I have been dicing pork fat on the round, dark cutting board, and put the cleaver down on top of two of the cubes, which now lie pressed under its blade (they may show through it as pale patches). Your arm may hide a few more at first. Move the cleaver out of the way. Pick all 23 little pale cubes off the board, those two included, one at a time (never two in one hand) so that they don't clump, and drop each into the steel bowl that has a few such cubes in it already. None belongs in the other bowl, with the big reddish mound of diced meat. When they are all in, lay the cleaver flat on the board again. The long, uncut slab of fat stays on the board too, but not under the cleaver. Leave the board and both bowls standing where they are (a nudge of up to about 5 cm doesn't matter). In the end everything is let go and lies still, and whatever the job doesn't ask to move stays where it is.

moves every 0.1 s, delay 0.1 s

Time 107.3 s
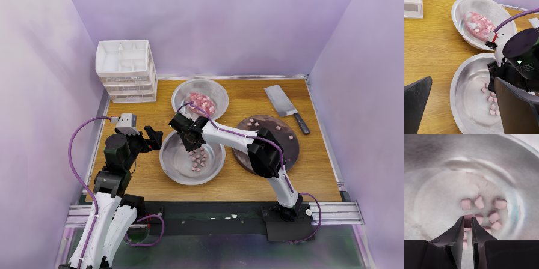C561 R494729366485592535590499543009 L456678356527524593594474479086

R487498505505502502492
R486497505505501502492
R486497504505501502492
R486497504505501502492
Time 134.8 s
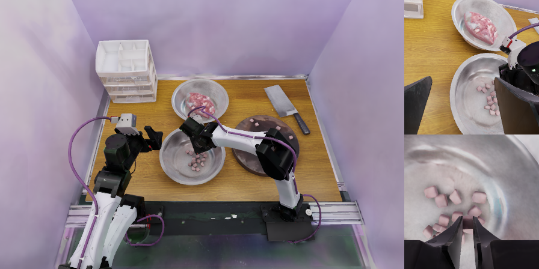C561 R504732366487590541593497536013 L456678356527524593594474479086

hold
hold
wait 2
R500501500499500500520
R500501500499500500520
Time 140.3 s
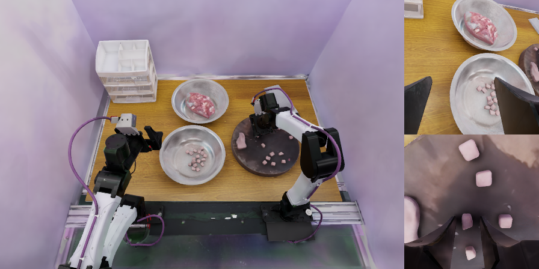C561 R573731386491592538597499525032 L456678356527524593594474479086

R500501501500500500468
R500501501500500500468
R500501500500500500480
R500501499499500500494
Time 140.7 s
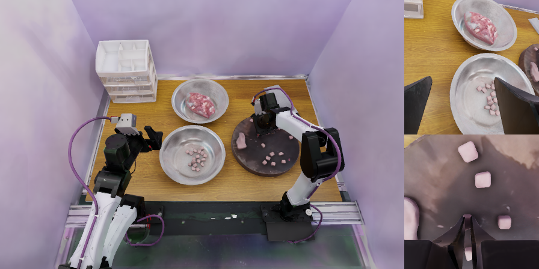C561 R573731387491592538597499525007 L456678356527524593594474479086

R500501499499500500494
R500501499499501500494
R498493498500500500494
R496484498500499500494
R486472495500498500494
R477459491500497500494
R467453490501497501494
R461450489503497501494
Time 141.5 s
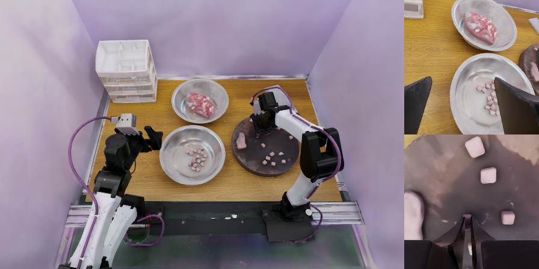C561 R570729385491593535596499528007 L456678356527524593594474479086

R460455487504499501494
R461460485504501500494
R462465485504502500494
R461467486504502500494
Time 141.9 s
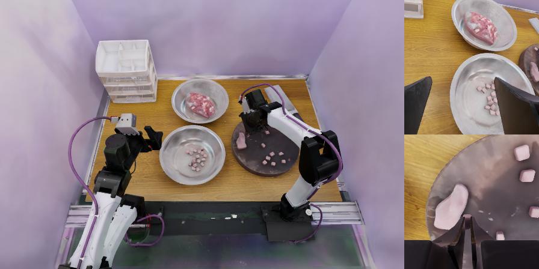C561 R559722382487593535594501534007 L456678356527524593594474479086

R461469488505502500494
R461470489505503500494
R461475489505503500494
R460480489504503500494
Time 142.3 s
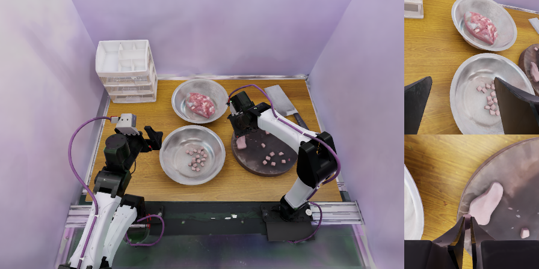C561 R544717376485592535593500537007 L456678356527524593594474479086

R461487488503503499494
R460490488503503499494
R460491488503503499494
R460491490504503500494
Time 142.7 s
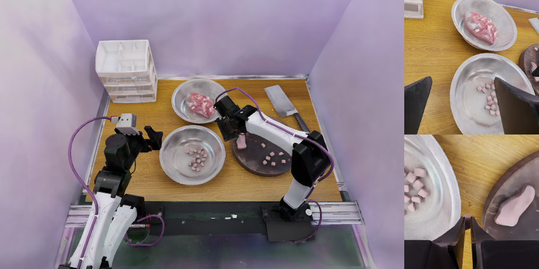C561 R530716371484592535592500540007 L456678356527524593594474479086

R460492491504503500494
R460494490505502500494
R460496491505502500494
R459497490505502501494
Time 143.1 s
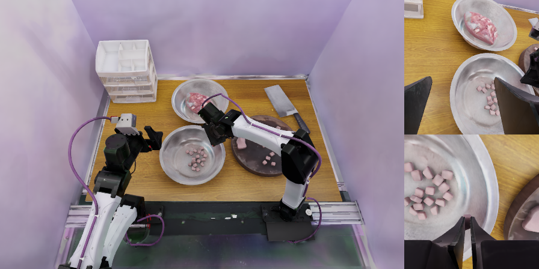C561 R518719367484592535590500543007 L456678356527524593594474479086

R459499492505502501494
R459501494506502502494
R470496499506503502494
R472497500506503503494
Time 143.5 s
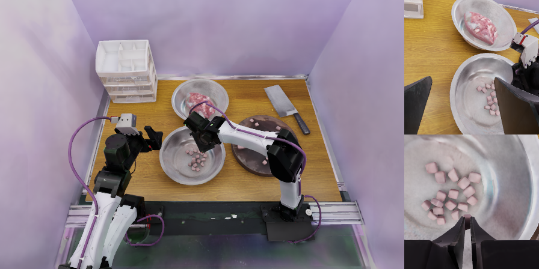C561 R507724362485593533589498545007 L456678356527524593594474479086

R474496502507503504494
R472496503507503504494
R476494502507502504494
R478493503507502504494
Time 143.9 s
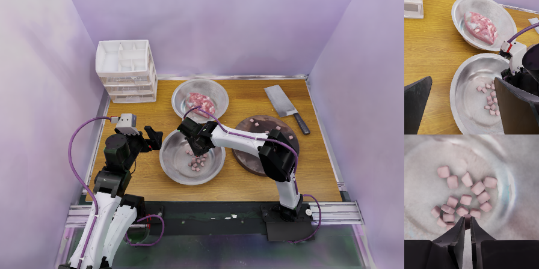C561 R502729360485593534589498546007 L456678356527524593594474479086

R482491505507503504494
R483492506507503504494
R484494504506502503494
R484494504506502503494
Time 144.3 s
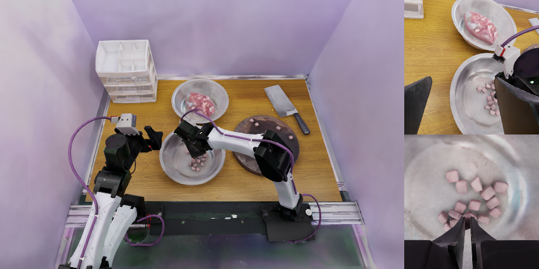C561 R499731359484592534589498546007 L456678356527524593594474479086

R485493503506502503494
R485493503506502503494
R485493503506502503494
R487491504505502502494
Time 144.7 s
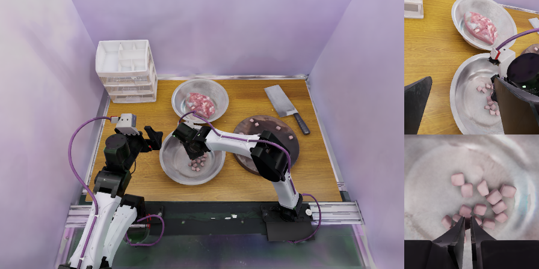C561 R497733359483592535588499547007 L456678356527524593594474479086

R490490504505503502494
R491487505505503502494
R491484505505503503494
R491484505506503503494
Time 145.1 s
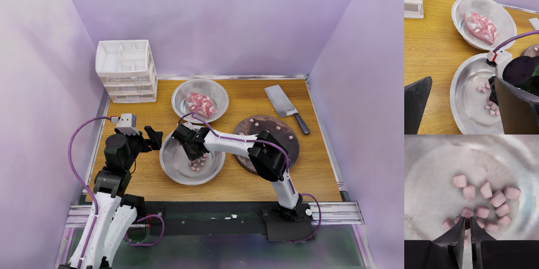C561 R496735358484592534588498547007 L456678356527524593594474479086

R491484505506502503494
R491485505505502502494
R493487504504501502494
R497490503
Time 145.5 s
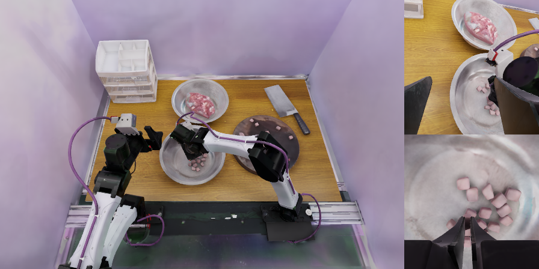C561 R494733359483591538589498546007 L456678356527524593594474479086

R502497500
R503499499
R503499498
R503499498
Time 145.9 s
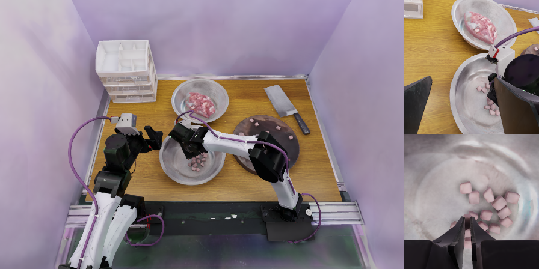C561 R493731360482590540589498545007 L456678356527524593594474479086

R503499498
R503499498
R503499498
R502499498
R502499498
R501499499
hold
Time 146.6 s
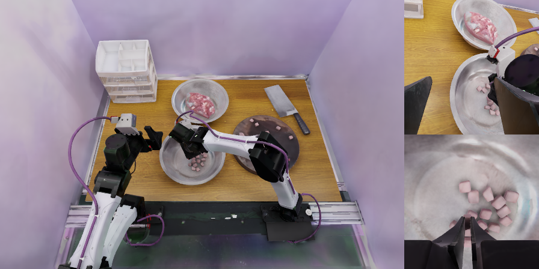C561 R494731360483590540589497545007 L456678356527524593594474479086

hold
R501502499
R501502499
R501502499499500500526
R501502499499500500526
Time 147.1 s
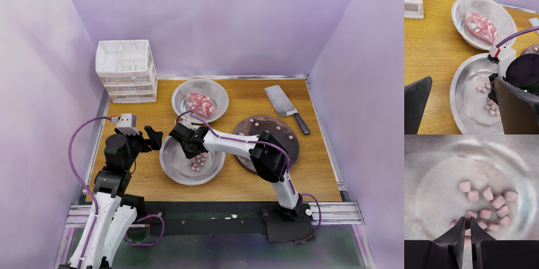C561 R494731360482590540589498545008 L456678356527524593594474479086

R500501499499500500523
hold
hold
hold
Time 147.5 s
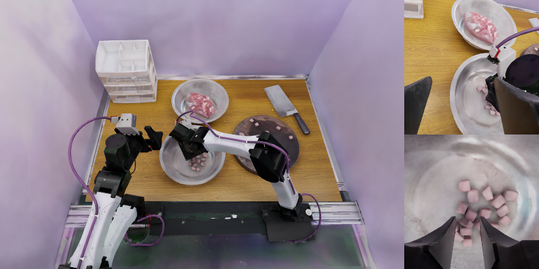C561 R494731360483590540589497545032 L456678356527524593594474479086

hold
R507490501
R515480503
R527470505
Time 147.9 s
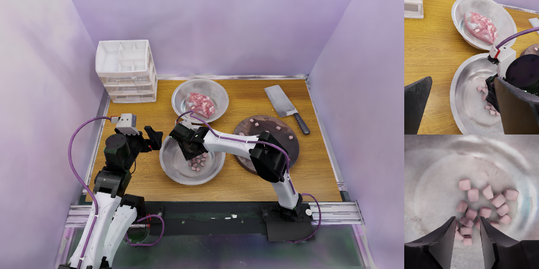C561 R494731359483590539589498545032 L456678356527524593594474479086

R537465507500500500500
R544470510
R546478510499500498500
R546488508498499497500
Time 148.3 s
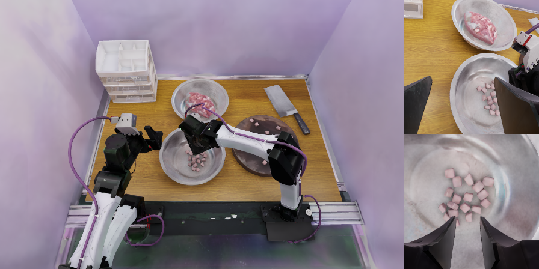C561 R504719361481590540590500543032 L456678356527524593594474479086

R546494507497499496500
R546496507498498496500
R546495508498498497500
R546496507499497498500
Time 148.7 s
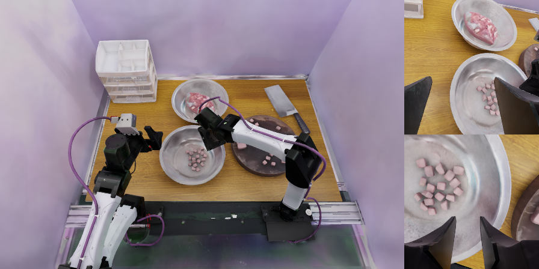C561 R518715363483591539591499542032 L456678356527524593594474479086

R545497508499497498500
R545500507499497498500
R544502508499497498500
R544505508498497498500
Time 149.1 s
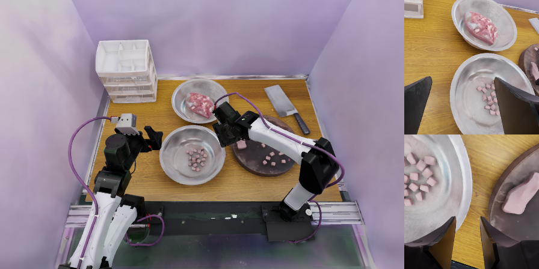C561 R532712365483591538591499541032 L456678356527524593594474479086

R544506508498497498500
R543507509498497499500
R543508508499496499500
R542510508499496499500
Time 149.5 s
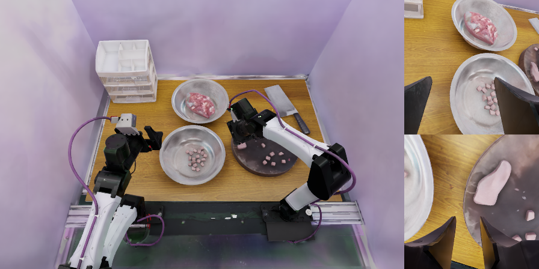C561 R547713368485592537592499539032 L456678356527524593594474479086

R541511509499495499500
R539512510500495500500
R538514511500495500500
R537517512501495500500
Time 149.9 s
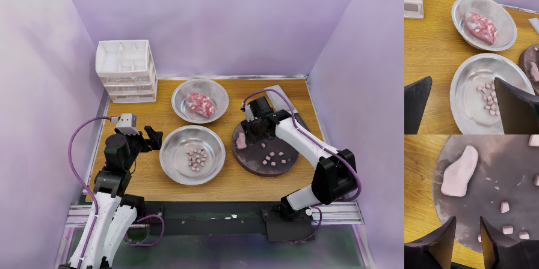C561 R562716369487593535592499539032 L456678356527524593594474479086

R534518513501495501500
R522515512502495501500
R516517511502495501500
R510518511503495501500
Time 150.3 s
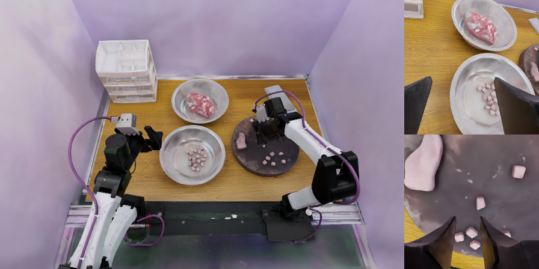C561 R573720370487593534592499539032 L456678356527524593594474479086

R511521510502496501500
R511520511502497501500
R506518511502497501500
R501518510502497501500
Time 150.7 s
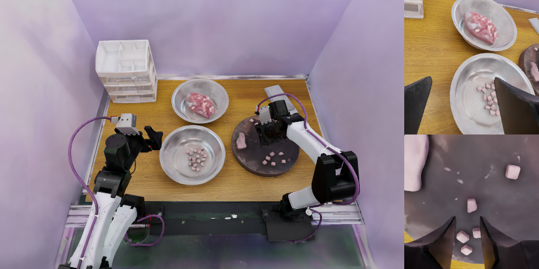C561 R577724371486593535592498540032 L456678356527524593594474479086

R499519508
R499519507
R499519507
R499519507
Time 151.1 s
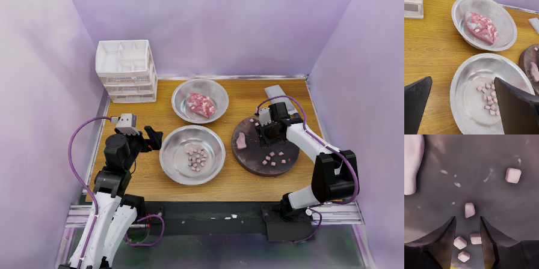C561 R577726371486592536591498541032 L456678356527524593594474479086

R499517507
R499514507
R499511506
R500510506
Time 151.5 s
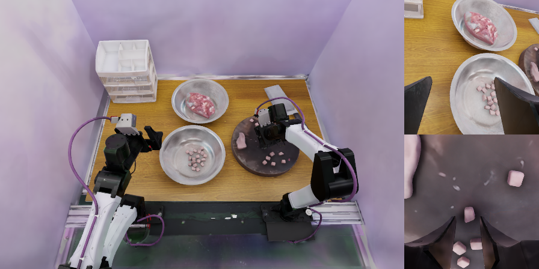C561 R577729372486592536591498541032 L456678356527524593594474479086

R500510505
R500510504
R500509503
R500506502
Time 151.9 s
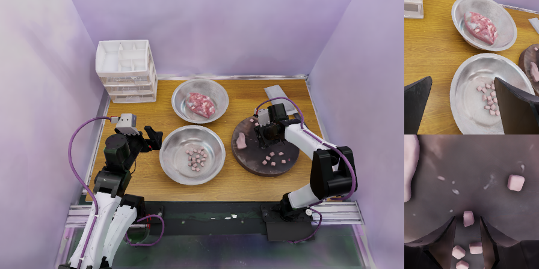C561 R577730372485592536591498542032 L456678356527524593594474479086

R500502502
hold
hold
hold
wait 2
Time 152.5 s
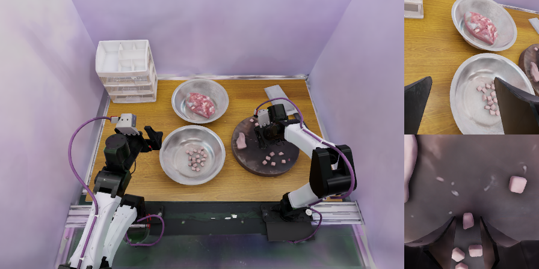C561 R577731373485592535591499542032 L456678356527524593594474479086

hold
hold
hold
R500501499499500500468
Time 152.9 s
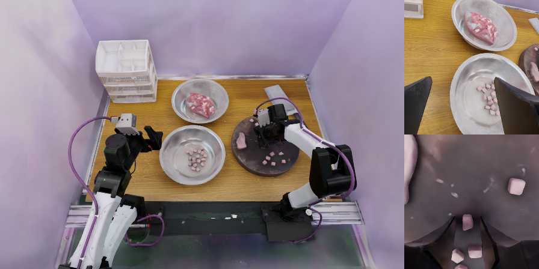C561 R577731373484592536590499543032 L456678356527524593594474479086

R500501499499500500468
R500501498499500500480
R499501497498500500494
R499500497498500500494
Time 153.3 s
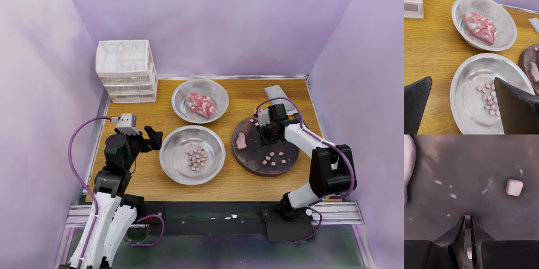C561 R577731374485592537591498542007 L456678356527524593594474479086

R499500497498500500494
R498492497
R496484496
R487471494499500501494
R479458493
R469451495
R464449494504501501494
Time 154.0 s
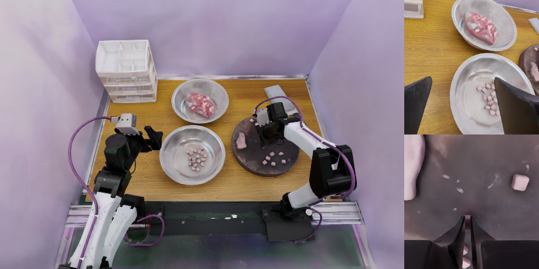C561 R574728372484593533590500544007 L456678356527524593594474479086

R464456491503503500494
R466463489502505499494
R465468489502506499494
R464469490502506499494
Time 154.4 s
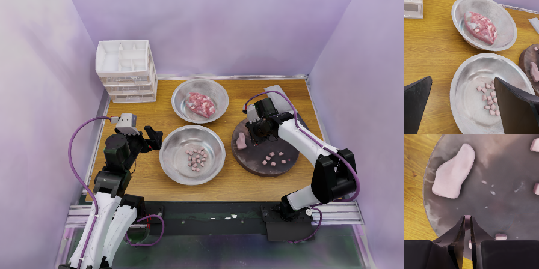C561 R561718369481592534588501547007 L456678356527524593594474479086

R463473491503506500494
R463476492503506499494
R463482492502507499494
R462485492502507499494
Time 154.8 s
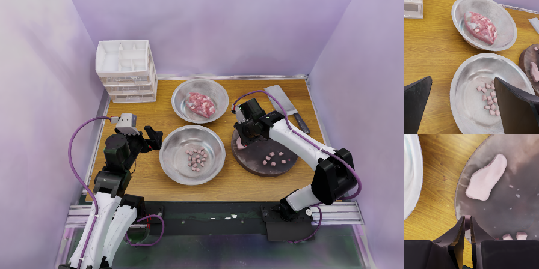C561 R549713366480592535588501548007 L456678356527524593594474479086

R461488493503507499494
R461489493504507499494
R460491494504507500494
R461493495504507500494
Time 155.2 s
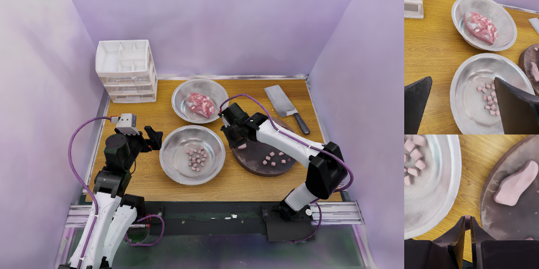C561 R536714361481592534588500547007 L456678356527524593594474479086

R461496496505507500494
R461499497506506501494
R461503498506506501494
R460506501507506503494
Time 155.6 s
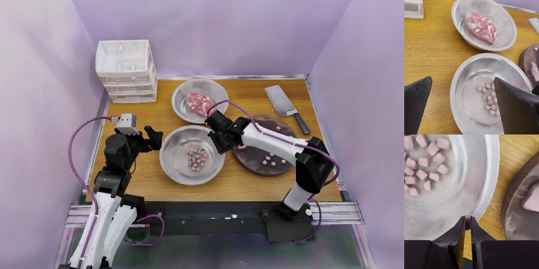C561 R525718357484593532588499547007 L456678356527524593594474479086

R470498506507506503494
R473500507508506504494
R476499508508505504494
R475501508508505504494
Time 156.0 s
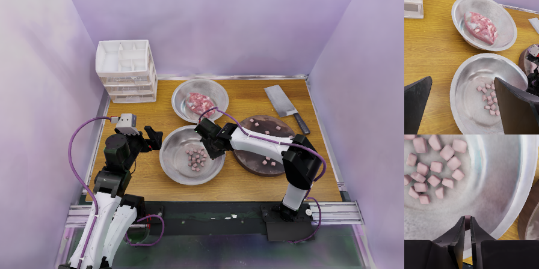C561 R518724355485593533589498546007 L456678356527524593594474479086

R480499507507504504494
R484499507507504503494
R488497507507504503494
R490500506506503502494
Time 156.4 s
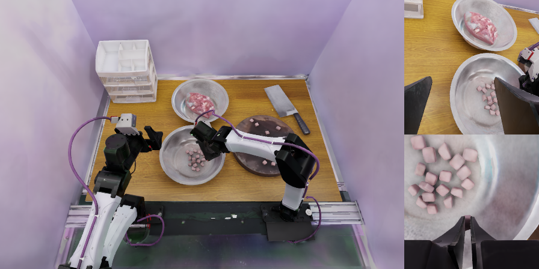C561 R514728355484593534589499545007 L456678356527524593594474479086

R492503504505503501494
R494505502505503500494
R495505501505503500494
R495505501505503500494
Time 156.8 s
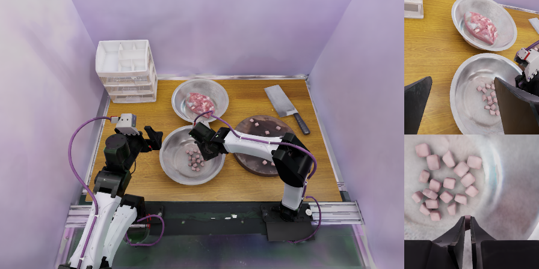C561 R512730356482592536590500544007 L456678356527524593594474479086

R496504502504503500494
R497501503504503500494
R498498503504503500494
R499496502504503500494
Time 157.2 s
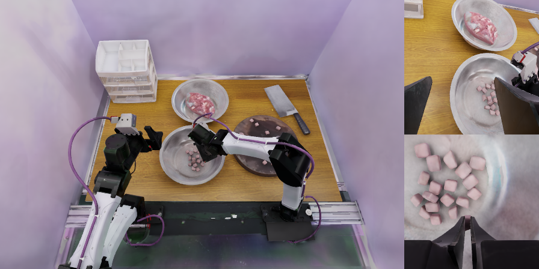C561 R511732356482592536590500544007 L456678356527524593594474479086

R499495502504503500494
R499496502504503499494
R499495502504502499494
R499495501504502500494
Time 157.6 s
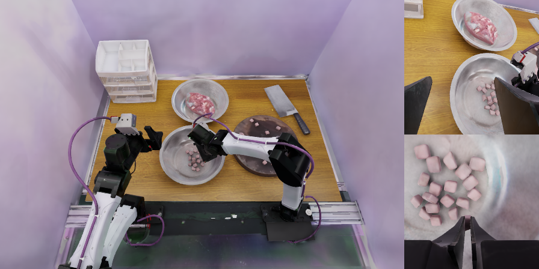C561 R511732356482591537590500544007 L456678356527524593594474479086

R499496501503501500494
R500496502
R500496502
R500497501
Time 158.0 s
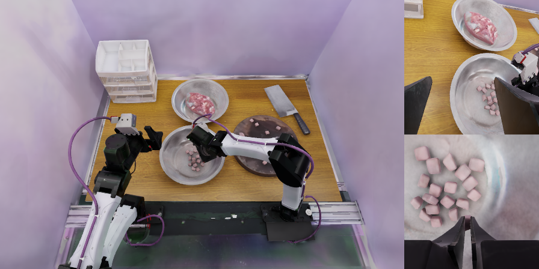C561 R511732356484590539590498542007 L456678356527524593594474479086

R500497500
R499497500
R499497500
R499497500
R499497500
R500497500
R499497500
R499498500
hold
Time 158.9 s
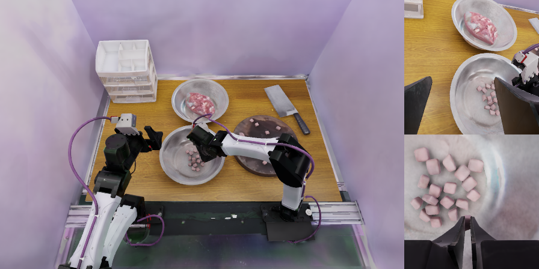C561 R511731356484590540591498542007 L456678356527524593594474479086

hold
hold
R500500500500500500527
R500500500500500500527
R500500499500500500524
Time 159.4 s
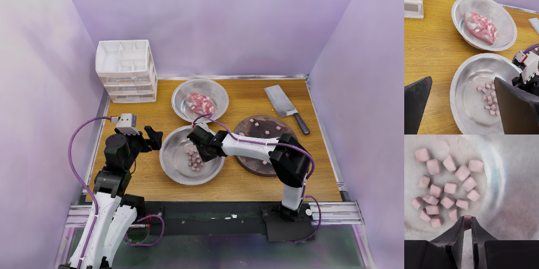C561 R510731356484590540591498542020 L456678356527524593594474479086

hold
hold
hold
hold
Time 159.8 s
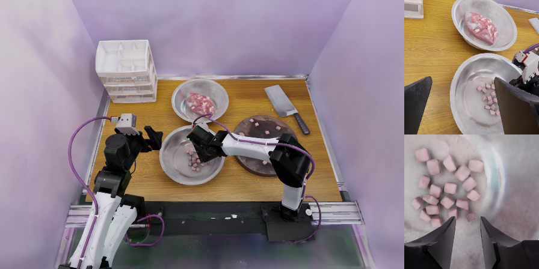C561 R510731356483590540591498542033 L456678356527524593594474479086

R503488502499499500500
R505477504499497500500
R513465511499496500500
R517456516499494499500
R523457525499494499500
R528463527498494498500
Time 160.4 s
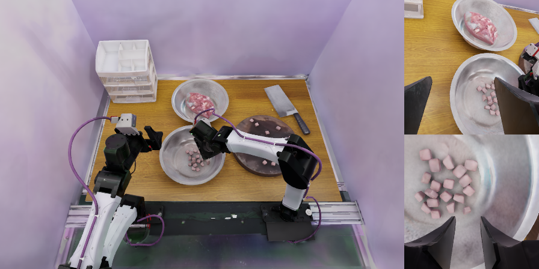C561 R513722359481590540590499544033 L456678356527524593594474479086

R532475525497493497500
R533481523496492497500
R533485524496491498500
R532484526497490499500
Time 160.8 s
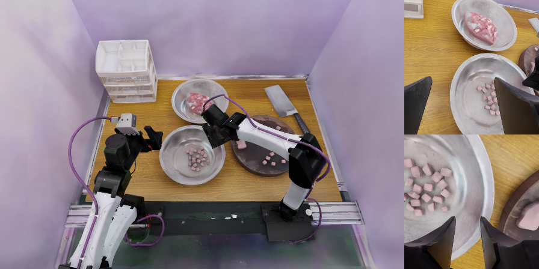C561 R521716367482590540589498546033 L456678356527524593594474479086

R531485528498490500500
R530486529498490500500
R529489529498490500500
R529491529498490500500
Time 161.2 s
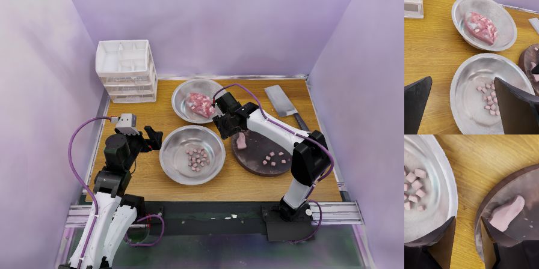C561 R533713377481591537587498550033 L456678356527524593594474479086

R529497529498490500500
R530503528497490499500
R529509528496489499500
R529512529495489499500
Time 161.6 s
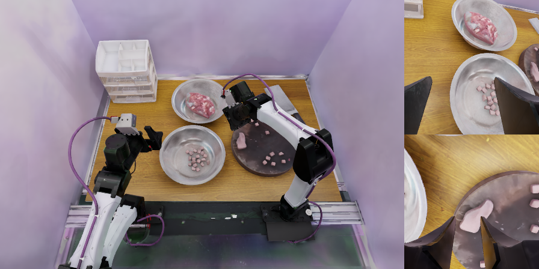C561 R543710386479590538584497554033 L456678356527524593594474479086

R528514529495489499500
R528515529496490500500
R528516528496490500500
R528518527496490501500
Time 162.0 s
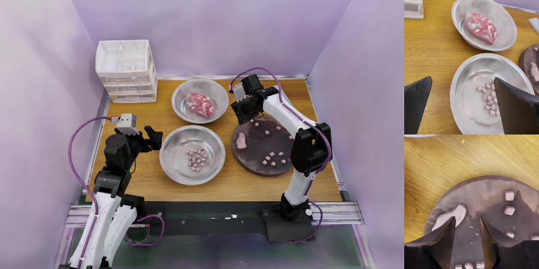C561 R553713395479591535581497558033 L456678356527524593594474479086

R527521528496490501500
R525523526496490501500
R516519519497491501500
R511520514497493502500
